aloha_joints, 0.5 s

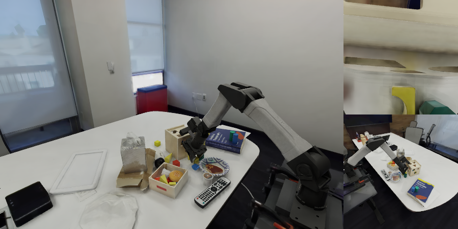R joints -18 148 90 -1 1 -6, 485 -165 24, 48 -18 -86, -23 -97 7, 47. Camera 42 539 602, 61 -71 -36, -76 -65 -2
[-0.312, 2.585, 1.570, -0.013, 0.019, -0.107, 0.63]

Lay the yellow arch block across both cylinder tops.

[-0.312, 2.592, 1.583, -0.027, 0.020, -0.090, 0.02]
